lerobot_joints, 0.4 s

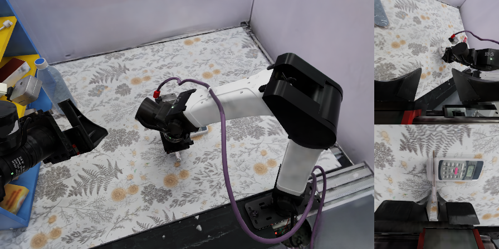R joints 48 98 57 -31 21 46, 247 -82 25, 45 -4 -89, -2 -100 3, 12. L joints -37 48 48 -29 1 -33, 217 116 232, 69 -53 -48, -29 -82 49, 84. Camera -137 3 702, 55 -17 -82, -31 -95 0
{"right_j1.pos": 48.0, "right_j2.pos": 98.3, "right_j3.pos": 57.0, "right_j4.pos": -31.4, "right_j5.pos": 20.5, "right_j6.pos": 46.2, "right_grip.pos": 14, "left_j1.pos": -36.7, "left_j2.pos": 48.1, "left_j3.pos": 48.2, "left_j4.pos": -28.9, "left_j5.pos": 1.2, "left_j6.pos": -33.5, "left_grip.pos": 100}

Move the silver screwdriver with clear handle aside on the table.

{"right_j1.pos": 44.5, "right_j2.pos": 92.1, "right_j3.pos": 61.8, "right_j4.pos": -43.3, "right_j5.pos": 20.5, "right_j6.pos": 53.8, "right_grip.pos": 0, "left_j1.pos": -36.7, "left_j2.pos": 48.1, "left_j3.pos": 48.2, "left_j4.pos": -28.9, "left_j5.pos": 1.2, "left_j6.pos": -33.5, "left_grip.pos": 100}
